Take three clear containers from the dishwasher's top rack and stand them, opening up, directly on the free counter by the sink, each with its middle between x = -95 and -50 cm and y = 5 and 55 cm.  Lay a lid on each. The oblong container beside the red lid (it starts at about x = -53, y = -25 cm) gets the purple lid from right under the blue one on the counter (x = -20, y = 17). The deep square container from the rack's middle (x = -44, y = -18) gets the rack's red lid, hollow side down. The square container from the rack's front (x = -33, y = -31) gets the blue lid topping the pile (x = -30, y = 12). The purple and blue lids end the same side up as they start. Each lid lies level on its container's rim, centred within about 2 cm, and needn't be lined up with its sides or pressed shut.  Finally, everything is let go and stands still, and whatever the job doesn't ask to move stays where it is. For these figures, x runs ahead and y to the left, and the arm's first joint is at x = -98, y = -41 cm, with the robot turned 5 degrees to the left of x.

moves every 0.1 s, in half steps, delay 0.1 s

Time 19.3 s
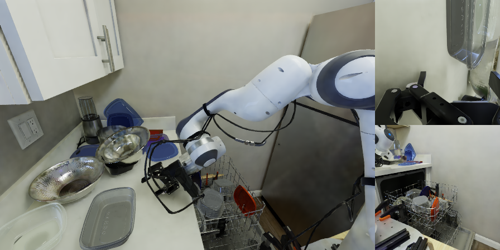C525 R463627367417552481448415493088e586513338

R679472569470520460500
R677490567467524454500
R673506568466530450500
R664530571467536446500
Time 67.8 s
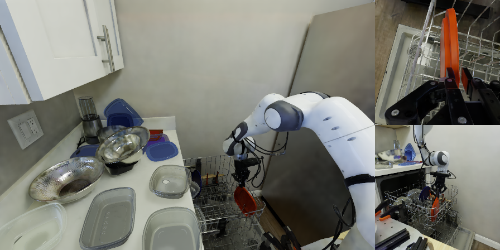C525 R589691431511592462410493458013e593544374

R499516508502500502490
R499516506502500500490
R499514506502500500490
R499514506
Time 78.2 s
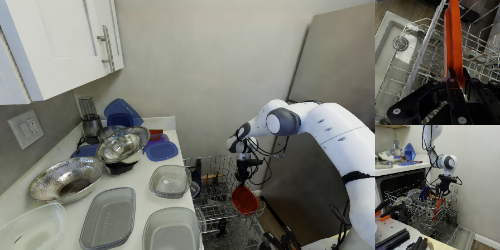C525 R592696436499589455418473449012e601553380

R506476503
R506474501
R506474501
R508472501
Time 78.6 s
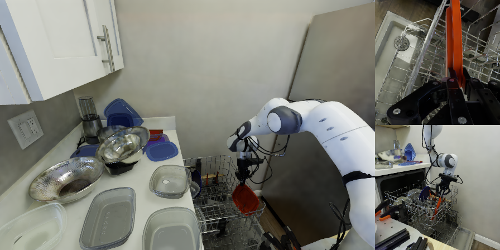C525 R592694436499590456418474449012e601551380

R508470501
R510470502
R508474499
R508474499
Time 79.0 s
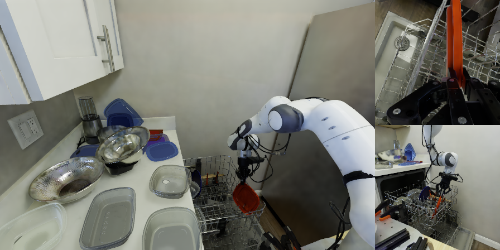C525 R593692437498590456418474449012e601549379

R510474500
R513472498
R513470498
R514470498
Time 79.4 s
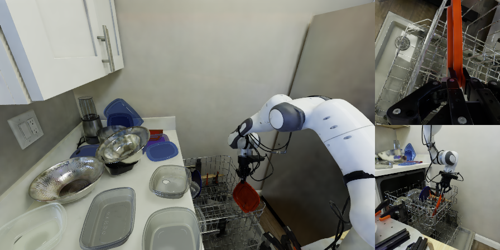C525 R593689437498590456418474449012e601548378

R513476498
R511482496
R509486495
R509490495
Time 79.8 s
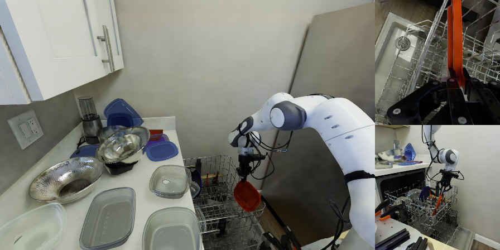C525 R593687437498590456418474450012e602546378

R509490495
R507490495
R507492495
R507494497
R504496499
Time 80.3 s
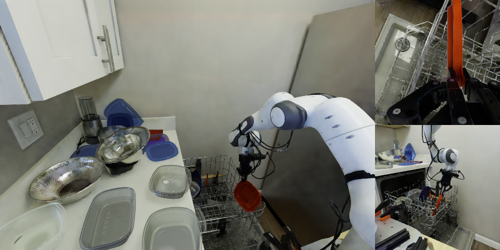C525 R594686437498590456418473449012e602546378

hold
hold
hold
hold
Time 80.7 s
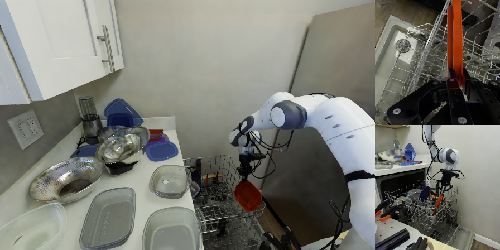C525 R594685437499589455418473449012e602546378

hold
hold
hold
hold
R498502502
R498502502
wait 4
R504490503
R507478505
R515450509
R520424512
R524388512
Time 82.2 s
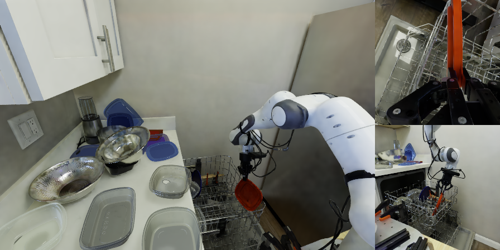C525 R595683438499589455419473449012e603544377

R528360513
R507348483
R486346451
R455368409492518499490
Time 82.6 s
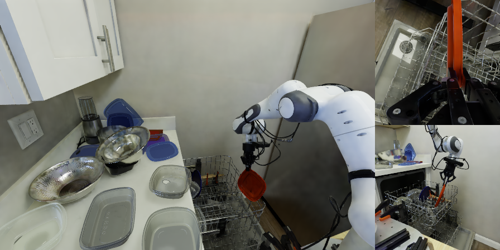C525 R598664440498589455419472449012e606535373

R434388375484536497490
R422410363472562495490
R418422362466580496490
R421428369457588493490
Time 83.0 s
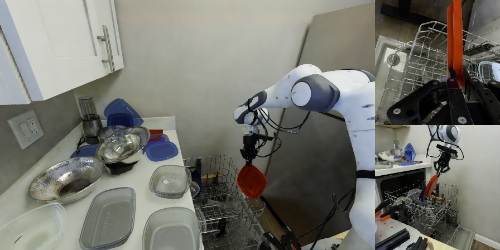C525 R589647427491585447411469465012e606523363

R426428374451590488490
R428424378446588485490
R427420382442588482490
R427418384439584477490
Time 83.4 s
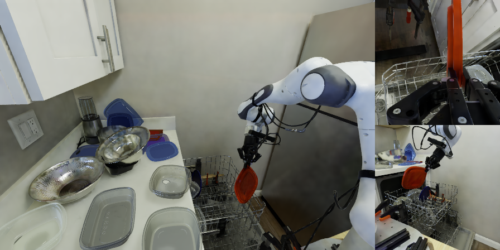C525 R578636409471570435405471512011e608517357

R427416384435580475490
R427414384432576472490
R425416384428574471490
R425418384424570469490
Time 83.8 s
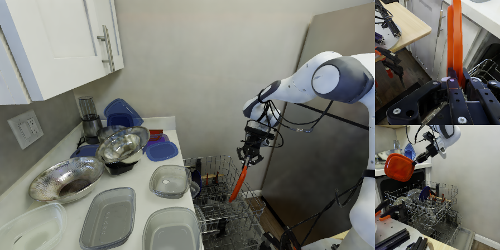C525 R568624393453552429415493551011e610512351

R423422383421566466490
R421430381419562466490
R419434383417558463490
R417444380415554463490
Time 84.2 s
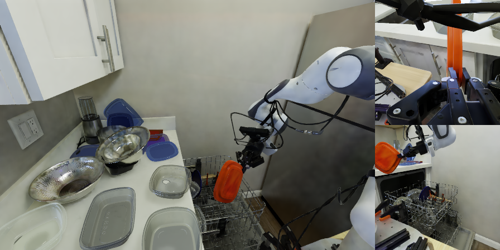C525 R557613377438532428434529570011e612507343

R415450380413552463490
R411462379411548462490
R407472379409546460490
R403490378407542460490
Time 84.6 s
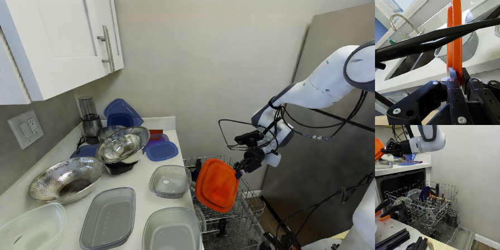C525 R545606360426512433457567560011e613504335

R401506378408540458490
R399526377408536458490
R397540377406534458490
R406552386423528463490
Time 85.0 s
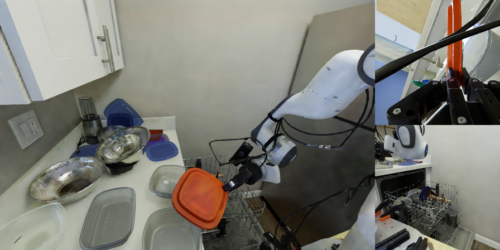C525 R529605342417496444477593527011e610502330

R414560398441522468490
R436558426464514476490
R452554449479510482490
R473544479488508486490
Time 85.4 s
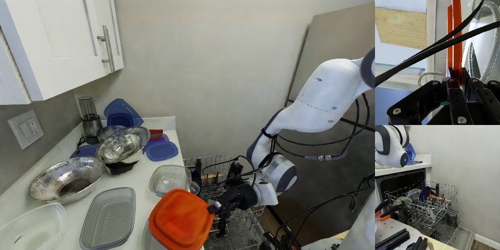C525 R516609326412490453488599502011e604503329

R486536498492508486490
R495532505496506487490
R497528508498506489490
R497526506498506489490
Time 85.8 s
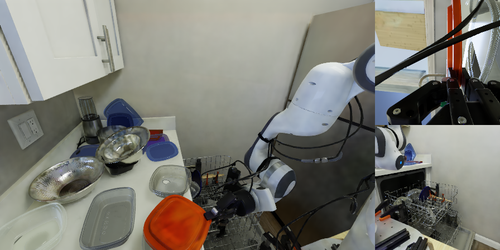C525 R514611324412490454489599499011e602504330

R497526506498506489490
R497522504497504491490
R500514500497502493490
R502508500
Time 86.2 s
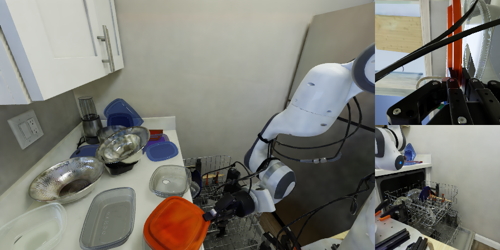C525 R513614324411492456492600498011e601504331

hold
hold
hold
hold
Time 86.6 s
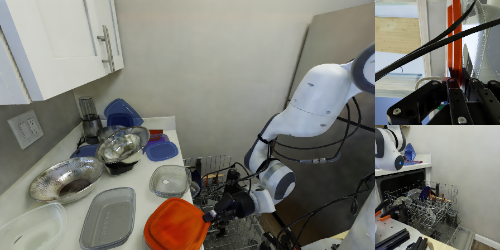C525 R514615324410493456494600497011e601504331

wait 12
R500504498
R498512498
R498520498
R498530498
R498534498
R498534500
R496528501502500502529
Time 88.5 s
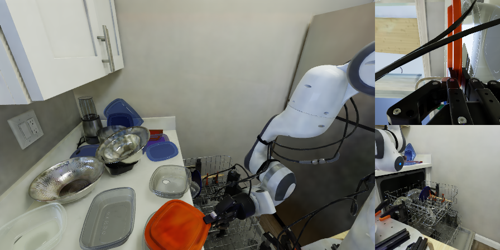C525 R514616324410494456495600496011e600505332

R495520503504500503528
R493516505504500503528
R495512505503500505519
R495512503503500505510
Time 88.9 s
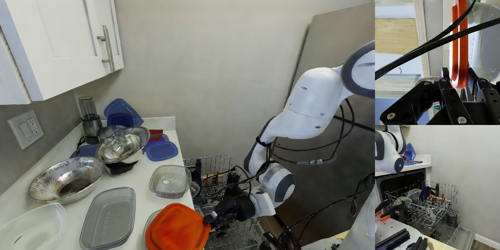C525 R514618324410494456495600496034e598506334

R495512503
R498508502
R498504500
hold
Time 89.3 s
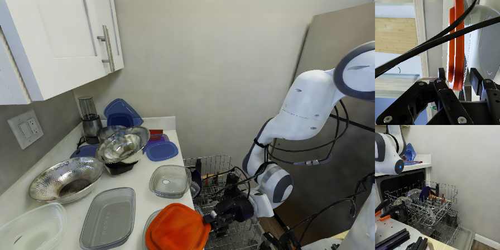C525 R513620324410494457494600498040e597507336

hold
R502496500
R502496500
R502496500
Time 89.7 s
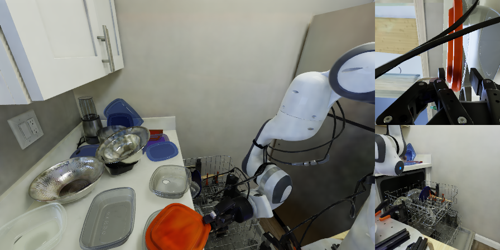C525 R513620324410493456493600497040e596508337

R502496498
R502496498
R502496498
R502496500
R502496500
R502496500
R502496500
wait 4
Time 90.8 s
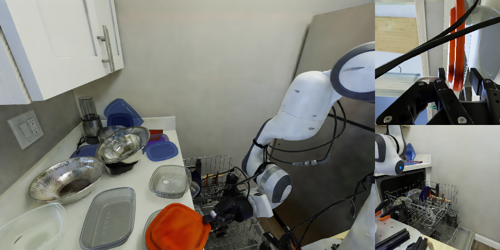C525 R513619324410493456493600498040e596508336

hold
hold
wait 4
R502504502504500490500
R504506503507500483500
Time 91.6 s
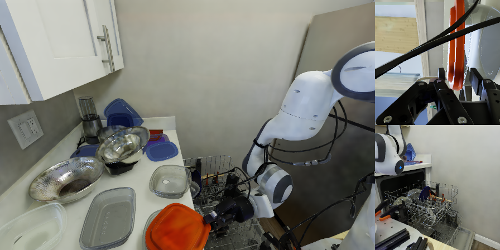C525 R514619324410493456493600498040e597507335

R506510503513500470500
R506510501517500460500
R501506496519500463500
R493500491518500467500
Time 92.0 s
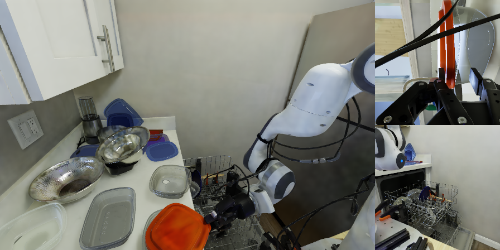C525 R515622326410507456507600503040e601504329

R484496487512500478500
R478498486506500487500
R474502485503500492500
R472508487
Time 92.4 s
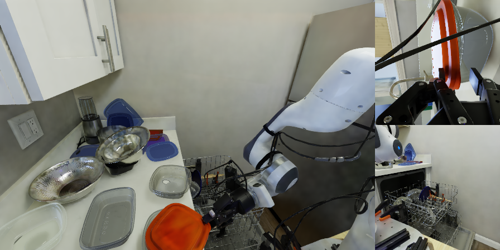C525 R514621326412519456517598509040e608500318

R473510489
R473510491
R475510494
R477510494
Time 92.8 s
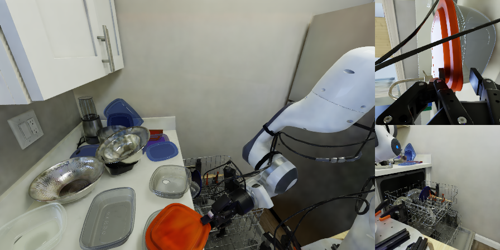C525 R513621325412519456517598509040e608499318

R479510494
R479510494
R481510495
R483508495
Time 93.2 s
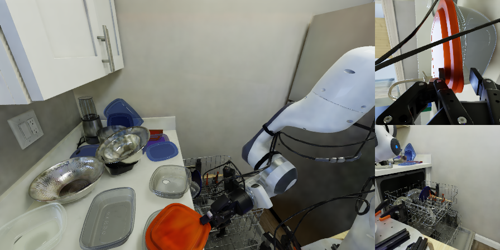C525 R512621324412520457518598509040e608499317

R489508496
R492508501
R498506502
R500504502
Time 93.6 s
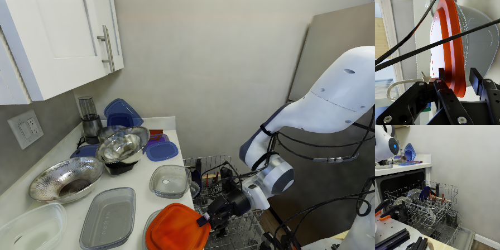C525 R510622324412521456519598509040e607500317

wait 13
R514498502
R524494504
R550492506
R574490509
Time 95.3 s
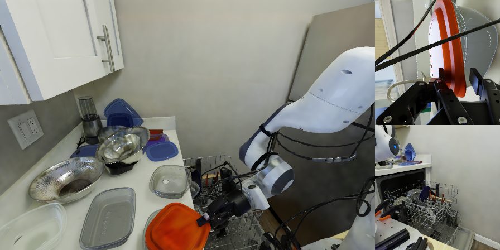C525 R510622324412521457519598509040e607500318

R580488510
R572484506
R547476500501500504460
R525470494501498506460
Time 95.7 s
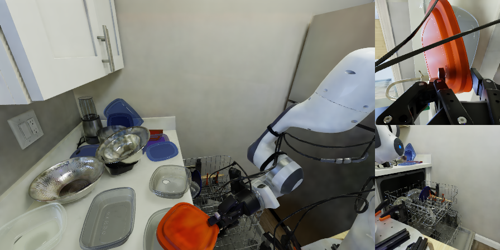C525 R520624326412523458522597508038e610499317

R514470492503496507463
R509472493503496507470
R509478495503496505472
R509480495501496504472
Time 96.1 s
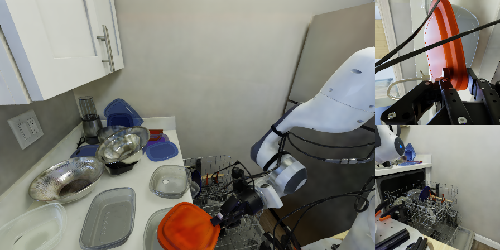C525 R521623326412522458521598508027e611499316

R509484495502498502473
R509492497502498500476
R507498497500500498480
R502500500500500498485
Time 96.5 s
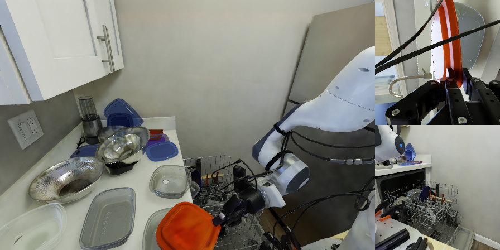C525 R522620325412520457518598509015e613498314

R500500502500500498485
R497500504500500498485
R497502504
R497502504
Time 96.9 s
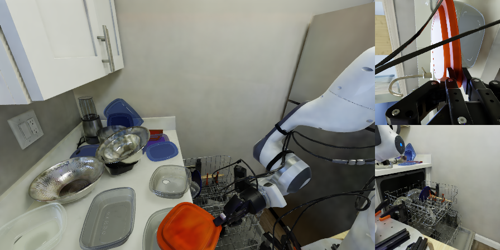C525 R523620325412521457518598509015e614498313

R497502504
R497502504
R491502503
R488502500
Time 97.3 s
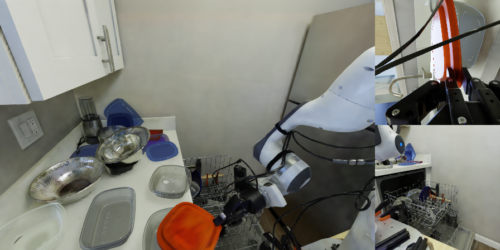C525 R523620325412521457519598509015e614498313

R480504499
R472504495
R467504492
R461506491
R463508490
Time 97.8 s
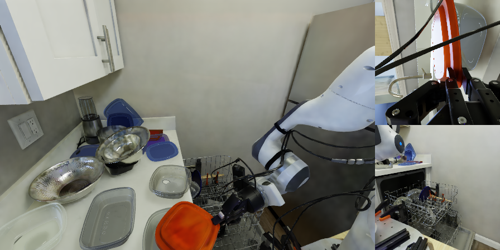C525 R521620325412521457519598510014e614498313

R467510490
R473510491
R479512492
R483514493
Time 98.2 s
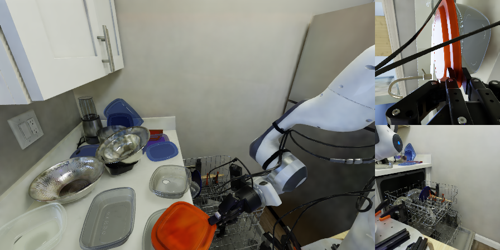C525 R518619325412521457519598510014e613498312

R483514493
R483514493
R483514493
R487514494
R490512496
